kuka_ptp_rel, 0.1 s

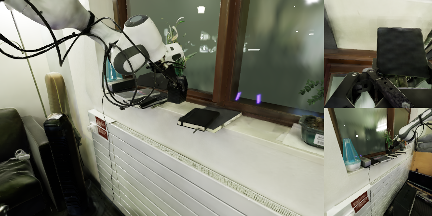R joints 8 18 -10 -107 32 164 -33, 774 -36 68, 65 7 -76, -11 99 0, 65. Camera 191 -484 264, 69 63 -35, 67 -74 -2

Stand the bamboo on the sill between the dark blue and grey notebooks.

PTP_REL {A1 -0.49, A2 0.41, A3 0.66, A4 -0.22, A5 0.49, A6 0.65, A7 -0.65}
GRIP(25.0)
